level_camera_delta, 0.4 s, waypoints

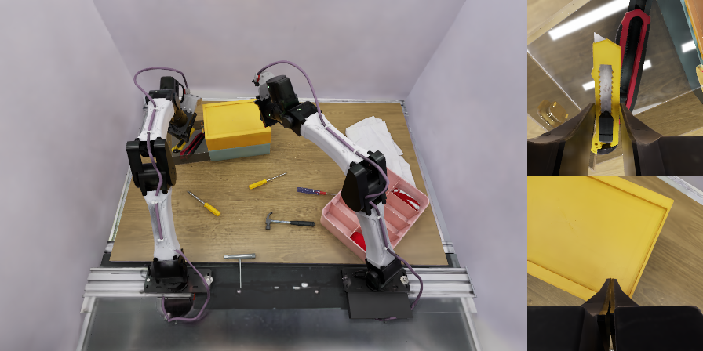R 1 761 664, -46 57 68, 82 0 57, 0. L -290 884 663, 10 94 31, 93 2 -37, 22. Camera 961, 1 87 49, 100 -1 0

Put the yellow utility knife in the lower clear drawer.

L501520505502499498478
